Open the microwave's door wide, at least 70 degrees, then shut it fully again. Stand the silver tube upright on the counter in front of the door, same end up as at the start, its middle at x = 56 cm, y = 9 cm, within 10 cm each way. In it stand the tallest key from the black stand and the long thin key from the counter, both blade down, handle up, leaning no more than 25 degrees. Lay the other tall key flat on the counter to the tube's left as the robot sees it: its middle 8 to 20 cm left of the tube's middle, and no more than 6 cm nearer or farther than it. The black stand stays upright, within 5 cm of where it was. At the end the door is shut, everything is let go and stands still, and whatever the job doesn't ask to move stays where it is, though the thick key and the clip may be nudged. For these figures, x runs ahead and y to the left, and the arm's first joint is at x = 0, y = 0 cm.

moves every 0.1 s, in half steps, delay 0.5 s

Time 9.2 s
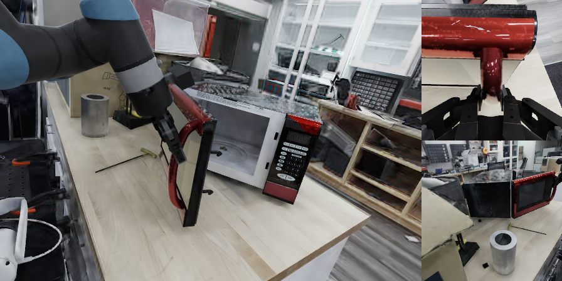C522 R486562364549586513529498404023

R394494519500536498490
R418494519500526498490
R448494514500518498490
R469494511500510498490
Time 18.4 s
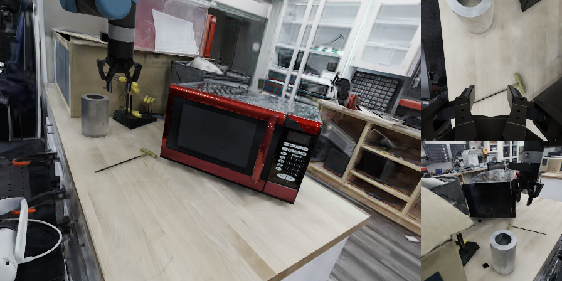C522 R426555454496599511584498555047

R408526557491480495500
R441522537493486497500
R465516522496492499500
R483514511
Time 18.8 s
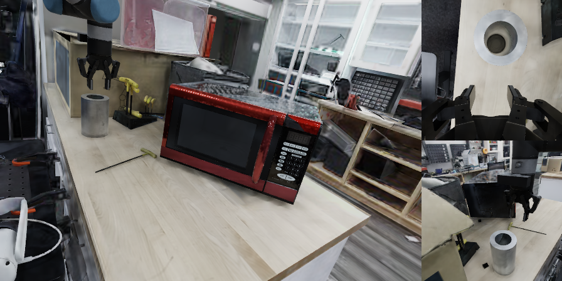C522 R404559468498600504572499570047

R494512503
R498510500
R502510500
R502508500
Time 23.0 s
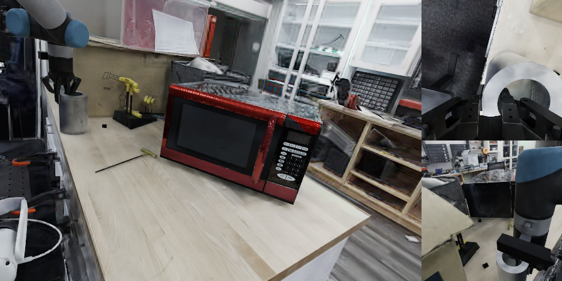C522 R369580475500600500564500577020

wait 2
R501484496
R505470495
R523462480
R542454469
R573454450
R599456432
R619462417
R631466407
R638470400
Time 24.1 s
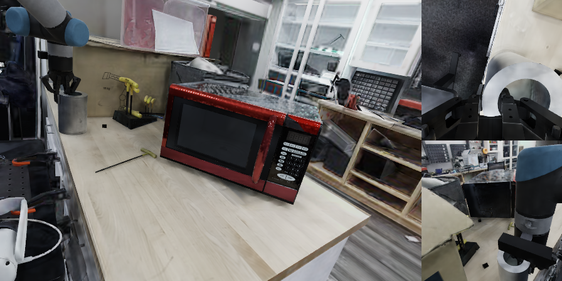C522 R369580474500600499564501577020

R644472397
R646474396
R646476394
R647478394
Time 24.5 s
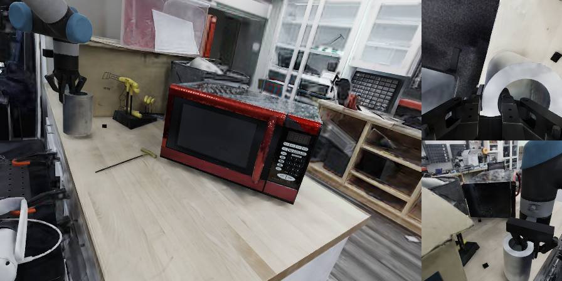C522 R379576466499600498564502577020

R647478394
R647478394
R647478392
R647478392
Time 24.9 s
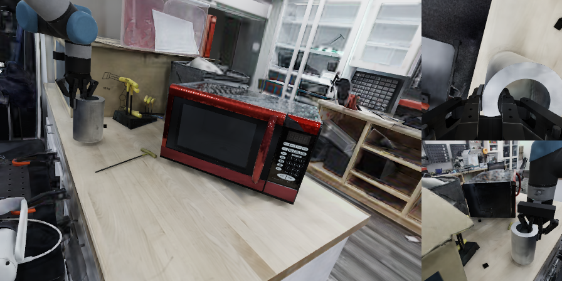C522 R395575453499600498564503577020

R647480392
R647482390
R647484390
R647486390
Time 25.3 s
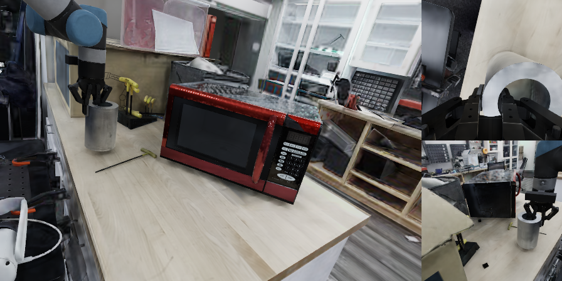C522 R414574438498600498564503577020

R645490390
R636496398
R625502406
R604508425
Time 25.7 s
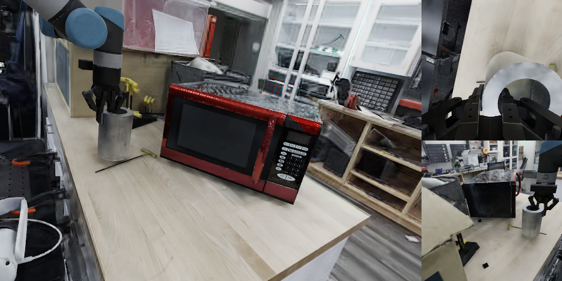C522 R431574425498600498564503577020

R586514442
R563516462
R545516477
R533510489
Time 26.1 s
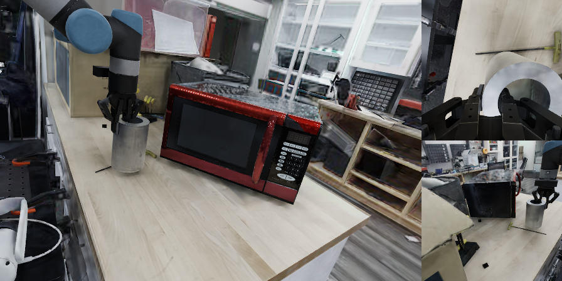C522 R446575412498600499564502577020

R521506495
R516502498
R512500500
R510496500
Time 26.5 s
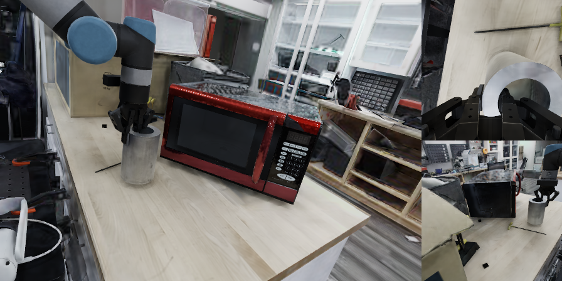C522 R455578405498600499564502577020

R510496500
R510494500
R510492500
R510492500
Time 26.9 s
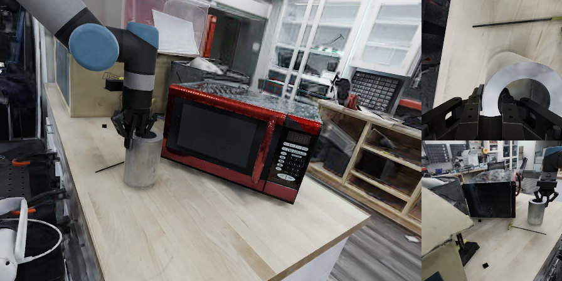C522 R456580404498600499564502577020

R508492501
R508492501
R508492501
R507492503
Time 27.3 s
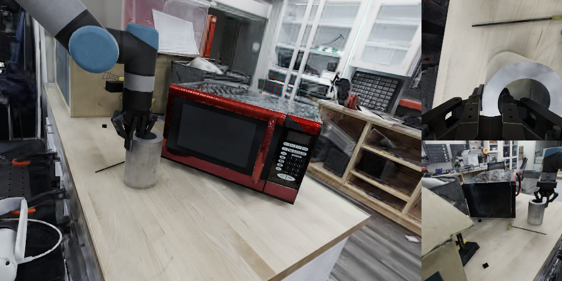C522 R456580404499600499564502577020

R507492503
R505492503
R502494502
R500496502
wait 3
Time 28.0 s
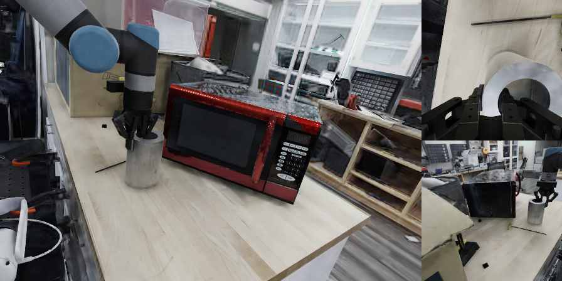C522 R457580404499600499564501577020

hold
R498504500
R498506500
R498508500
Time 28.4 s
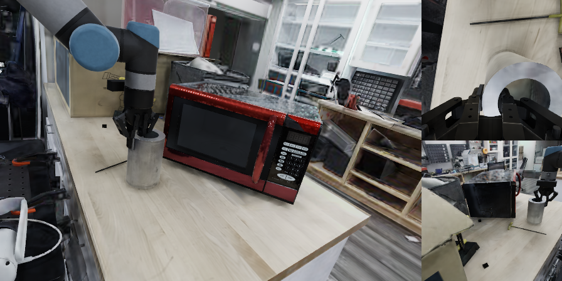C522 R458579404500600500564500577020

R498508500
R498508498500500500527
R498508498500500500527
R498488498500500502527
R498468498500500502527
R496444501500500502527
R496424501500500502512
R488426528505500505500
R480432556511500508500
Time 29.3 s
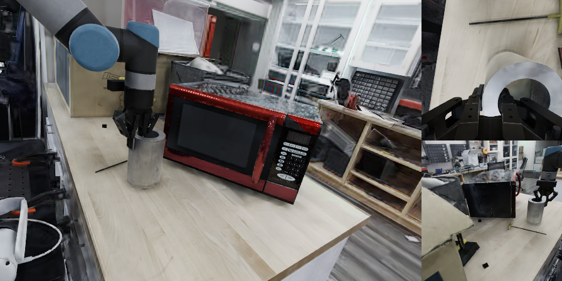C522 R458579405501600500564500577020

R464442607519500515500
R452448647525502520500
R439454683531502528500
R433460707533502531500
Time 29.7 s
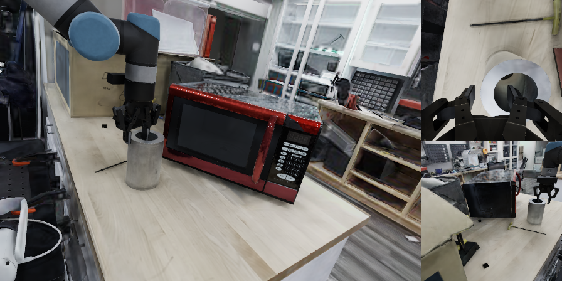C522 R458573405500600501564499577047

R429464720534502535500
R426466724532502536500
R424466726530502538500
R424466728530502538500
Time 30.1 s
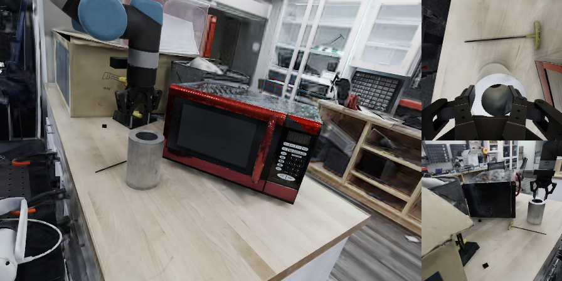C522 R455565416496600508564496577047

R422466729528502538500
R422466729526500538500
R422468729524500537500
R422468727524500537500
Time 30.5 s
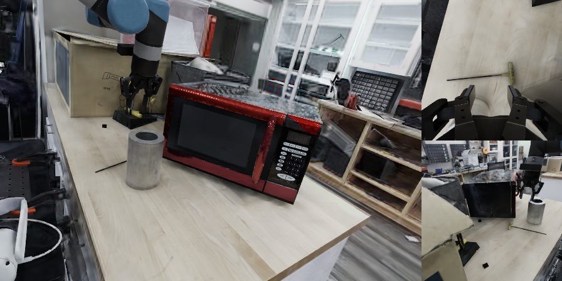C522 R446559445483595524565493575047

R422470725522500537500
R421470723520498537500
R428474701516498536500
R435478682513498532500
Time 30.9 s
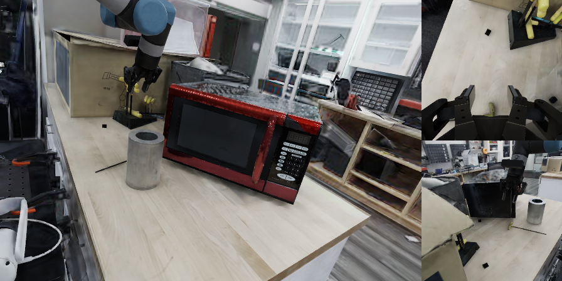C522 R439555470471589535567493574047

R447486644508498527500
R458494610505498521500
R471500571502498516500
R482506541500498510500
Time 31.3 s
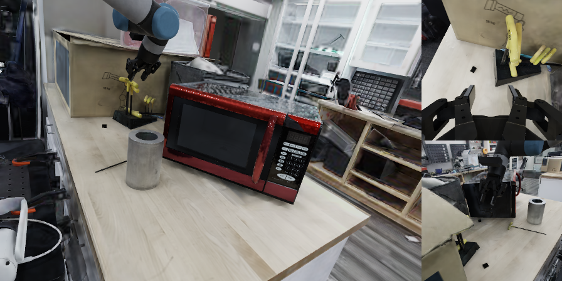C522 R430549497459580544567494574047

R489510520499500506500
R493512509
R496512503
R498512500
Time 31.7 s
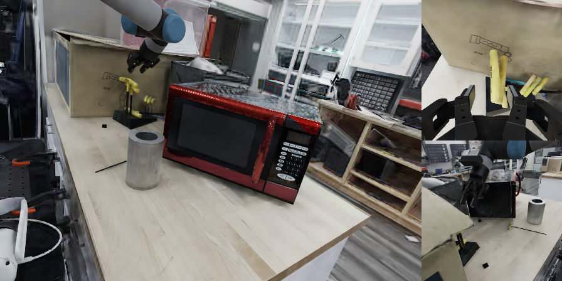C522 R424546516450572547567498574047

R500512498
R500510498
R500506498
hold
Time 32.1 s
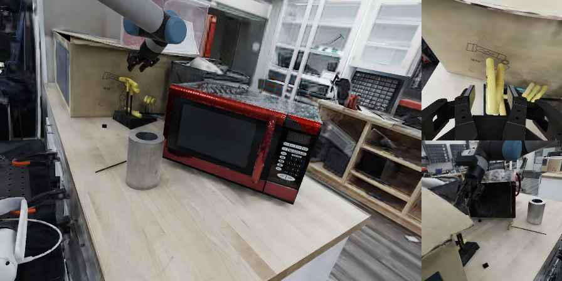C522 R422546520448571548567499574047

hold
hold
hold
R489512510500498500500
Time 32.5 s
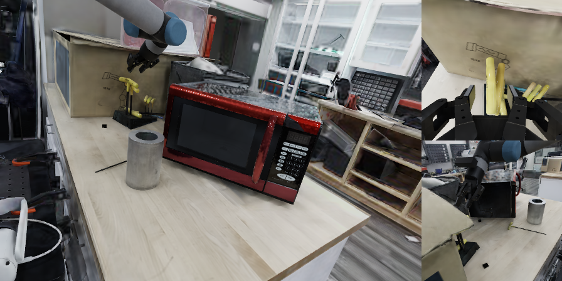C522 R422547520448571548567500574047

R479528519500496500500
R461552536500494500500
R447570551500492500500
R445570551500492500500
R449564548
R463544534502496500491
R475528524502498500491
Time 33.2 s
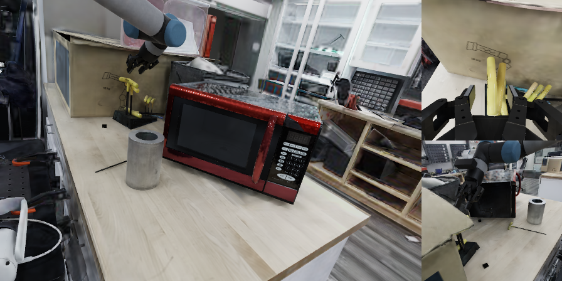C522 R421549521447571547566501575047

R486516514502500498483
R493508509502500498483
R495504507500500500478
R497504505500500500483
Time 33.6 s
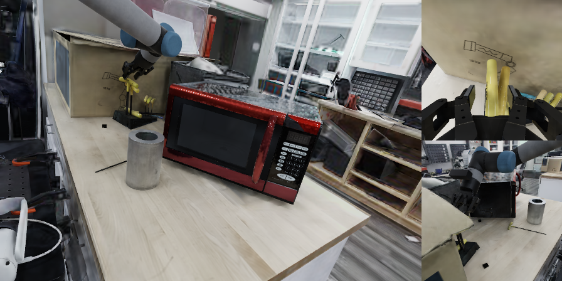C522 R414558527445571545564501577047

R498504502500500500465
R498502502500500500470
R498500502500500500473
R500500502500500500479
